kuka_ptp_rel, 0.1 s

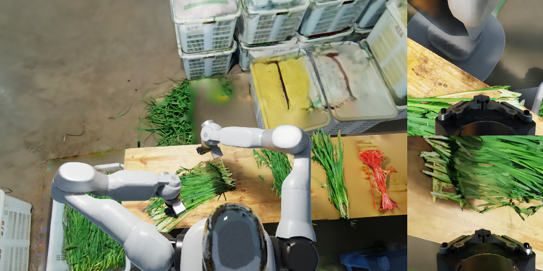R joints -142 -85 85 80 -21 33 -35, 469 94 91, 3 19 -98, -42 89 16, 0. L joints -48 -35 117 -132 -3 11 55, 142 210 93, -31 -1 -95, -54 83 17, 0. Camera 22 51 1371, 40 3 -92, 2 -100 -2

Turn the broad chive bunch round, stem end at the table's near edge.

R: PTP_REL {A1 -0.70, A2 0.44, A3 0.96, A4 -0.04, A5 -0.37, A6 0.27, A7 -0.73}
L: PTP_REL {A1 0.02, A2 -0.26, A3 -0.05, A4 0.08, A5 -0.24, A6 0.07, A7 0.01}
